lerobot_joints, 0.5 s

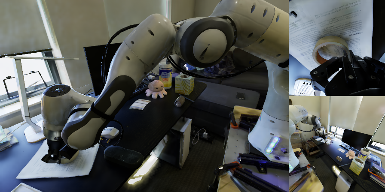R joints 34 65 -1 -68 -11 153 29, 698 443 23, 33 9 -94, -26 97 0, 11. Camera 154 598 499, 51 -74 -44, -84 -54 -5
{"j1.pos": 33.9, "j2.pos": 65.0, "j3.pos": -1.1, "j4.pos": -68.3, "j5.pos": -10.7, "j6.pos": 152.5, "j7.pos": 28.8, "grip.pos": 12}

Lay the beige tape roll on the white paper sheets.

{"j1.pos": 34.1, "j2.pos": 65.4, "j3.pos": -1.1, "j4.pos": -68.1, "j5.pos": -10.7, "j6.pos": 152.4, "j7.pos": 28.4, "grip.pos": 30}
